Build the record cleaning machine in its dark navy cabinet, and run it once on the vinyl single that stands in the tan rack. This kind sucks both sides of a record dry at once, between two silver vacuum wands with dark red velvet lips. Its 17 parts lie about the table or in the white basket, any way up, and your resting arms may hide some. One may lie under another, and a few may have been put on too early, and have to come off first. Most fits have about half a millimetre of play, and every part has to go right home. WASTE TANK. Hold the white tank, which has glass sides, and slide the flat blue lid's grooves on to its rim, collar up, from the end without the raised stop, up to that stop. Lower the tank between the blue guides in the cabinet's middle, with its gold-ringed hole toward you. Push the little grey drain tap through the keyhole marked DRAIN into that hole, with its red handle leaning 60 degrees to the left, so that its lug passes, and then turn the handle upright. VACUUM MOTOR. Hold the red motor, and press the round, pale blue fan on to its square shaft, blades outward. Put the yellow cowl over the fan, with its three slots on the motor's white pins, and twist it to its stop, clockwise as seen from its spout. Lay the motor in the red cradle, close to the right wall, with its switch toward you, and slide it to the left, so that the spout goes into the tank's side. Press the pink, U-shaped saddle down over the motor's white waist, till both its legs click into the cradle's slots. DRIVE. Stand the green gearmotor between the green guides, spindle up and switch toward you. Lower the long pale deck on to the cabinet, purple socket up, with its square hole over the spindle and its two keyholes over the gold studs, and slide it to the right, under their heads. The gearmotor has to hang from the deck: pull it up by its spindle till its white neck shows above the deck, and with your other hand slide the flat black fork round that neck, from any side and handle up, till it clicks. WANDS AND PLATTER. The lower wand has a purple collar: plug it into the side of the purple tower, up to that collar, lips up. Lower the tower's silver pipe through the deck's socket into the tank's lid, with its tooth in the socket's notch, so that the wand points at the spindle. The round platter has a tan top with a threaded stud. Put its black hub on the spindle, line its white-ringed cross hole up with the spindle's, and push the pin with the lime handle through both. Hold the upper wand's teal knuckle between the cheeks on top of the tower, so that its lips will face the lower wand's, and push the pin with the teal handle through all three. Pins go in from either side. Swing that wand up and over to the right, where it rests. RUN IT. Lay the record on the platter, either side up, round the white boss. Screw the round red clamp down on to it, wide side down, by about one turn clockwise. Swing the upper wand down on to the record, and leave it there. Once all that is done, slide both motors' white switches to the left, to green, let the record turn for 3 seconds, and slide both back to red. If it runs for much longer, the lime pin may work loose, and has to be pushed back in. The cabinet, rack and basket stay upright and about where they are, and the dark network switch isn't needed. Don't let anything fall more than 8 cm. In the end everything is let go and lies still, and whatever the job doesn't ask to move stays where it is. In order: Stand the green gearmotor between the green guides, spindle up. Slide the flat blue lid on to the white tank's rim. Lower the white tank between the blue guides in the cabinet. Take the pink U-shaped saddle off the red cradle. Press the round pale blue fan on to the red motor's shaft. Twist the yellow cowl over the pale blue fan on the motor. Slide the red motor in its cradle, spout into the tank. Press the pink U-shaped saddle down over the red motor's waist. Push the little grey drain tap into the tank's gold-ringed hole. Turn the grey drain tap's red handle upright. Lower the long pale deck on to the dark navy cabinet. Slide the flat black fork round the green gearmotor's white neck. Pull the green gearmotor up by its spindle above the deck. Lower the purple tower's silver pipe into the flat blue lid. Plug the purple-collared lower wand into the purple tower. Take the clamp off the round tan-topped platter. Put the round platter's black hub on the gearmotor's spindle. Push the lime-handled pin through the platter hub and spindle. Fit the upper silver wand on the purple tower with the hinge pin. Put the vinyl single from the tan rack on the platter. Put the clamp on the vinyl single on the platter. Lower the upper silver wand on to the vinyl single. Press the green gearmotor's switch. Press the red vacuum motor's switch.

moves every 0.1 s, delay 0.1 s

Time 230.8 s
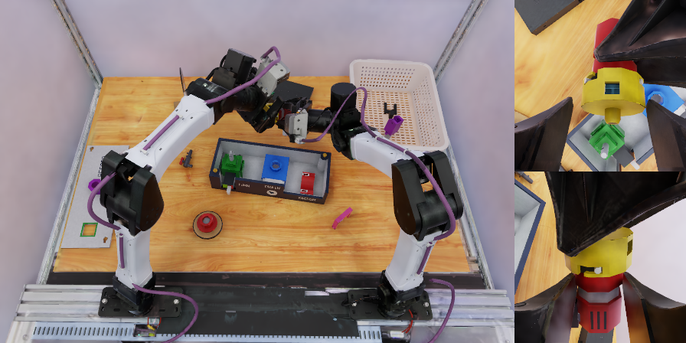C559 R510690409405518526502421562044 L505686407560566546558505418073

L501502500
L501502500
L501502501
L500502501
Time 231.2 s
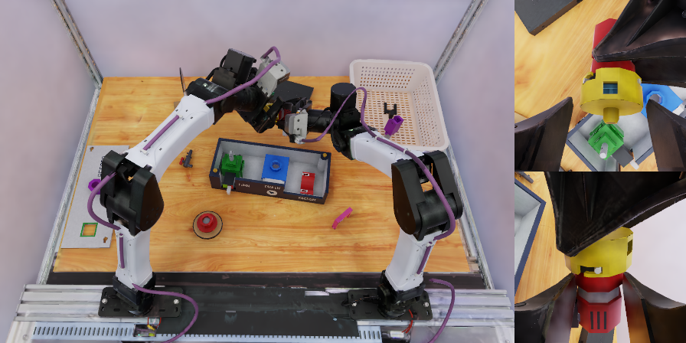C559 R510690409405518526502422562044 L505686406560566545557504418073

L500502501
L500502501
L500502501
L500502501
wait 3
L497499498
R501501500 L494497494
R503503500498501499490 L485491492499499500500
R504506500497502498490 L477486490499498500500
R508510495491504496490 L464480496499494500500
R512515490485506493490 L455475502499491500500
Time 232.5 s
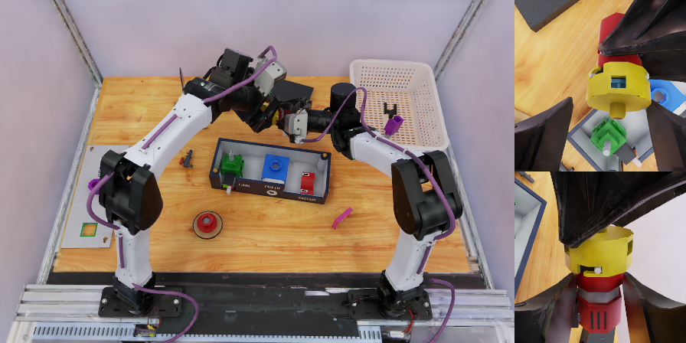C559 R510690409405519526502422562044 L503687407560567545557503418073

R518517480476510489490 L444473514501487501500
R524512472471513486490 L439472521502485500500
R528501464469515483490 L454473516503488500500
R531493460469516481490 L469474510503492500500
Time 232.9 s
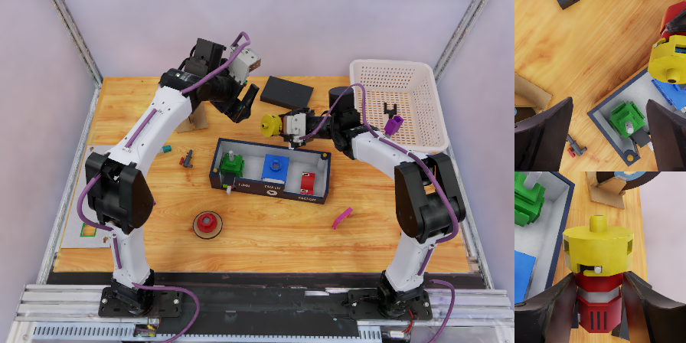C559 R514699404410534527500438578044 L487683413554567551567502426073

R533490458468517478490 L485478501503496500500
R533490454466517476490 L495482497503498500500
R533492451465517474490 L498488495
R534493449465517473490 L499489494
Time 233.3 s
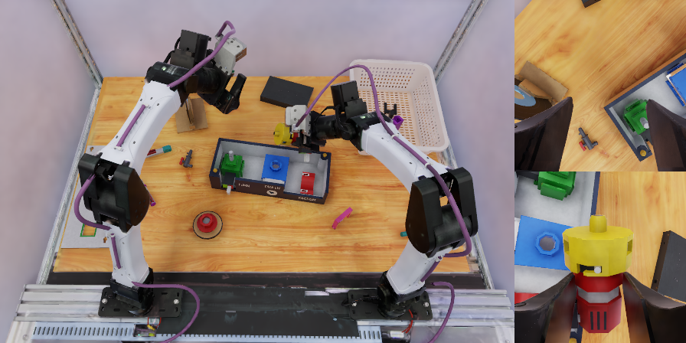C559 R522697395423558527504463593044 L481680416551566555571503430073

R531506454469516474490 L498489494
R527520460473514476490 L499489494
R522538467477511479490 L498489495
R517546473480508482490 L498490496
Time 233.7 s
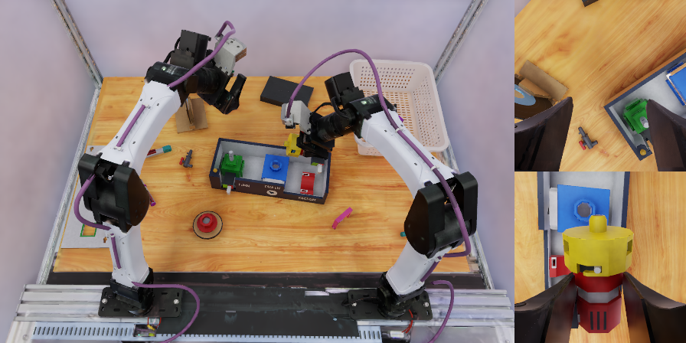C559 R529698386441579519511485598044 L481680416551566555571503430073

R512536480486505487490 L499491497
R509527482489503490490 L500495498
R506515485492501493490
R504507488495500496490 L502503500
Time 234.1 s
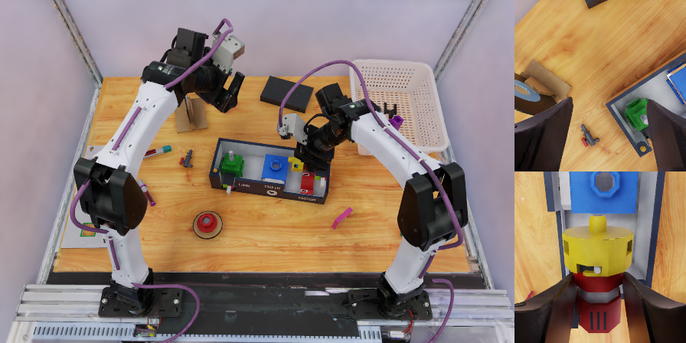C559 R532708382451586512516495599044 L480677415550565557572505431073

R503504489496500497490 L502503500
R503504490496500497490 L501503500
R502507491497500497490 L501503501
R502510492497499497490 L500503501
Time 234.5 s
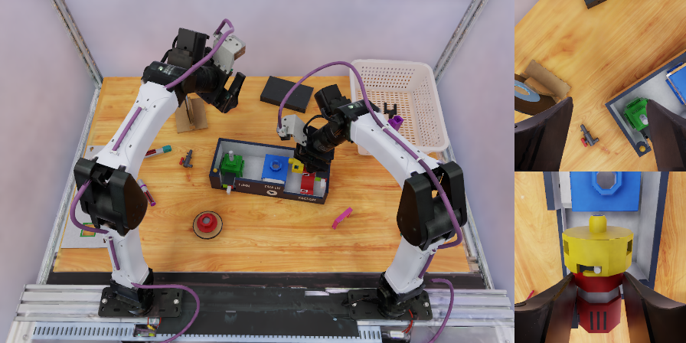C559 R532709382452587511516496599044 L480677414550565557572505430073

R502513491497499497490 L500503501
R502514491497499498490 L500503501
R501511493498499498490 L500503501
R500507494 L500503501
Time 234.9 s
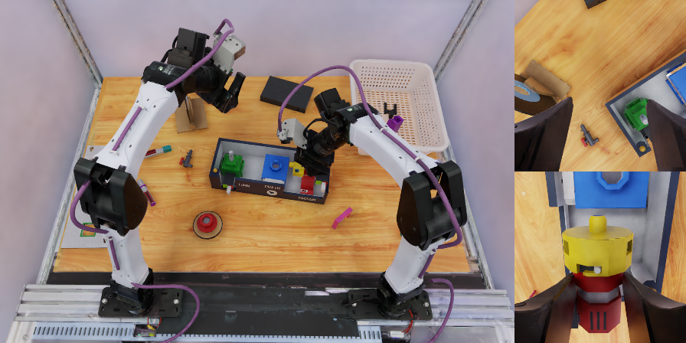C559 R533712380453588509516498599044 L480677414550565557572505430073

R500503496 L500503501
R499502496 L500502501
R500502495 L500502501
R500502495 L500502501
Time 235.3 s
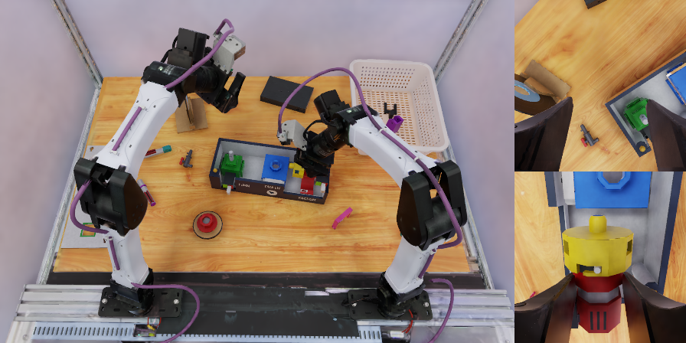C559 R533712380453588510516498599044 L480677414550565557572505430073

R500502495 L500502501
R501502495 L500502501
R502502496 L500502501
R502501496 L500502501
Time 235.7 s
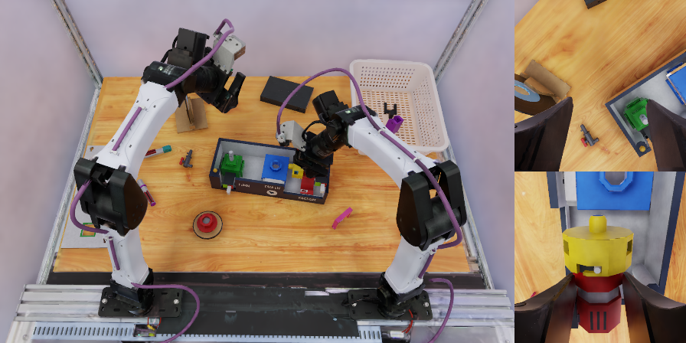C559 R532713380453588509515498599044 L480677414550565557572505430073

R502501497 L500502500
R501500497 L501502500
R501500498 L501502500
L501502500
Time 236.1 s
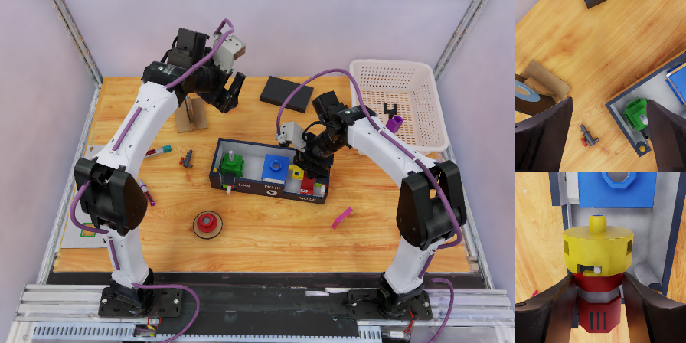C559 R533713379454588508515499599044 L480677414550565557572505430073

hold
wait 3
R498504503500500502490
R497509505500500504490
R498515505500500504490
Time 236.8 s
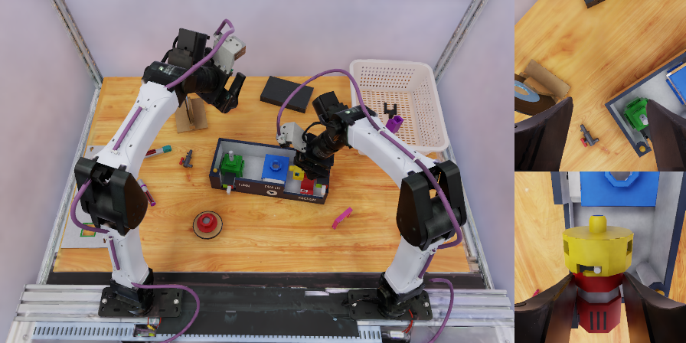C559 R533713379454589508515499599044 L480677414550565556572505430073

R498519506501500504490
R497516507502500504490
R497512507502500503490
R497514506501500503490
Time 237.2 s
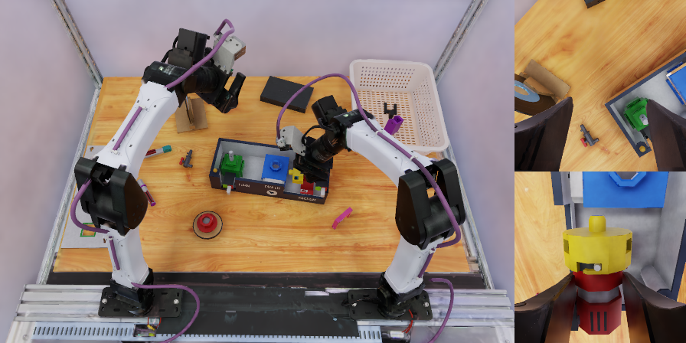C559 R533716378454588507515501599044 L480677414550565556572505430073

R498517506
R498520505
R498521505
R498522504
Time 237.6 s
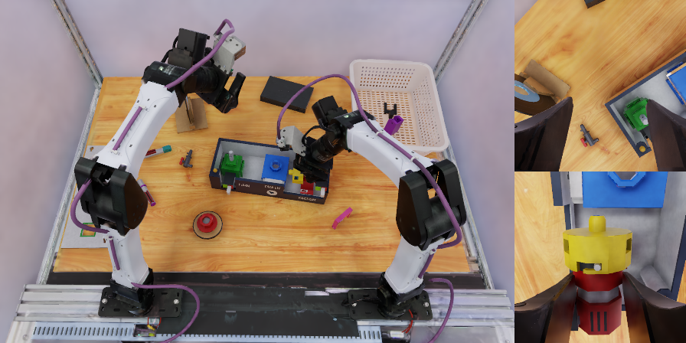C559 R533716378453588508516500599044 L480677414550565556572505430073

R499523504
R499525503499499501490
R499526503
R499526503
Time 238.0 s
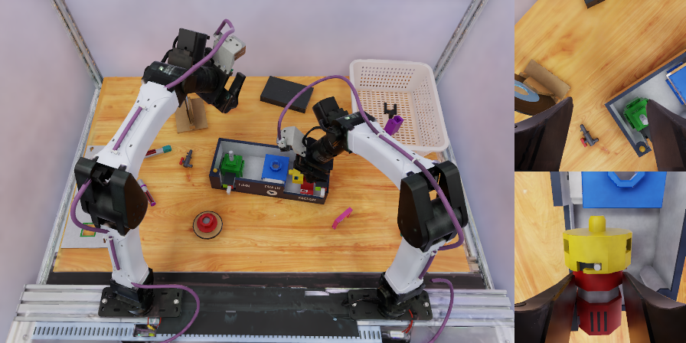C559 R533716378453588509516499599044 L480677414550565556572505430073

R499526503
R499526503
R500525503
R500525504
R500525504
R500525503
R499525503
R500521502497499501490
R500517501497499502490
R500510501497500503490
R500502501498500503490
R497497503499500505490
R495491504500500507490
R494492505500500509490
R492492506501500510490
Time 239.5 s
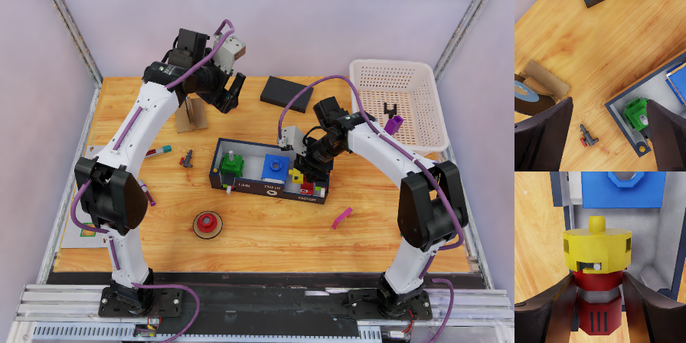C559 R533716378452587508516500599044 L480677414550565556572505430073

R493493506501500509490
R493494506502500507490
R493497506502499507490
R493500507503499507490
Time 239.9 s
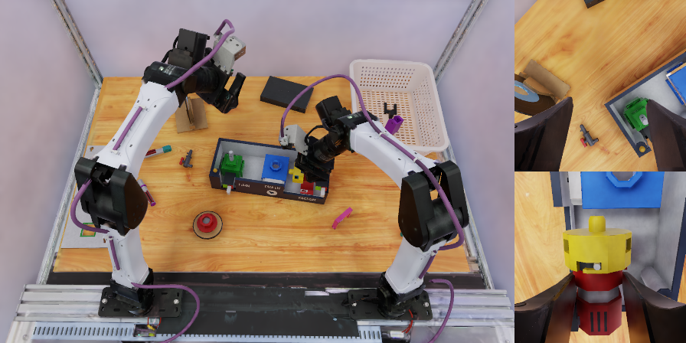C559 R533716378450586508517501599044 L480677414550565556572505430073

R493503507503499507490
R493506506503499507490
R493508506503499506490
R494511505502499506490
R495514505500499506490
R494514505500499505490
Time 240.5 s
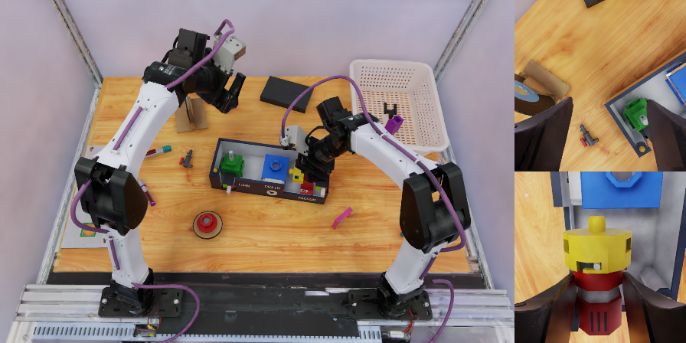C559 R533716378449586509517499599044 L480677414550565556572505430073

R494514505500499505490
R494514504500499505490
R495514505500499505490
R495514505500499505490
R494514504500499504490
R494514504500499504490
R494514504500499504490
R495514505500499504490
R497508502499499504490
R498503500498499504490
R498494500498499504490
R496486500499499504490
R494485501499499505490
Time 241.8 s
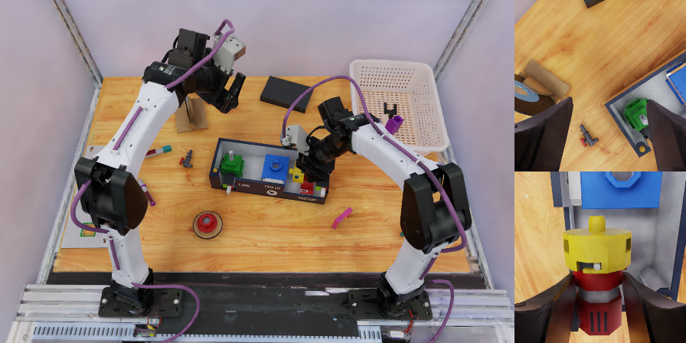C559 R533716378449585509517500598044 L480677414550565556572505430073

R491484503500499505490
R490484507502499505490
R491486508503499505490
R492488508502499505490
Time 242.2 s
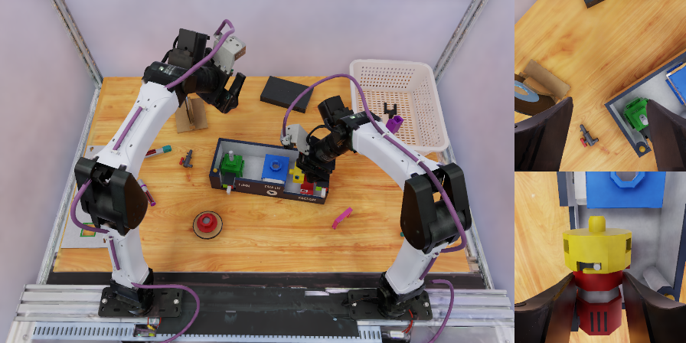C559 R533714377448585508517501599044 L480677414550565556572505430073

R493489507502499504490
R493489507502500504490
R493489506502500504490
R493489506502500504490
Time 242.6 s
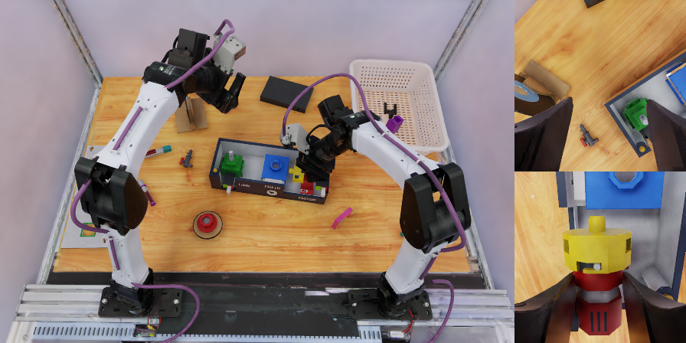C559 R533714378448585508517501599044 L480677414550565556572505430073

R494490506502499504490
R495493504501500503490
R497497502
hold
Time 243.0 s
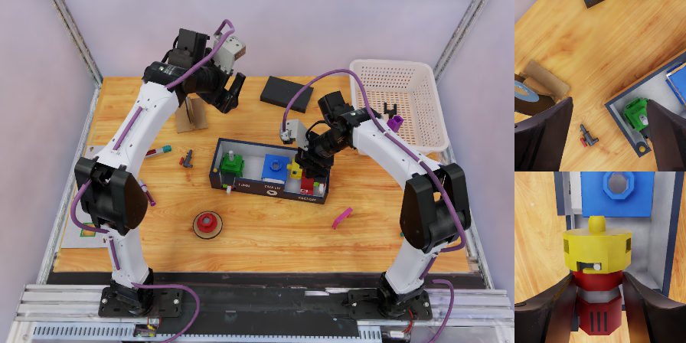C559 R531711379446583509516500599044 L480677414550565556572505430073

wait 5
R501503502501500500490
R500506503502500500490
R501511503
R501515503
